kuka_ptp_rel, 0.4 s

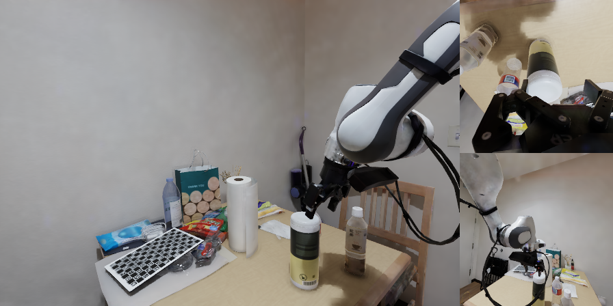R joints 1 -8 -10 -152 4 163 -5, 497 -75 251, 33 -2 -94, 11 99 2, 88. Camera 173 463 515, 80 -59 -14, -60 -80 -4

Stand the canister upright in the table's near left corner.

PTP_REL {A1 -0.12, A2 -0.22, A3 0.10, A4 0.08, A5 -0.36, A6 -0.60, A7 0.32}
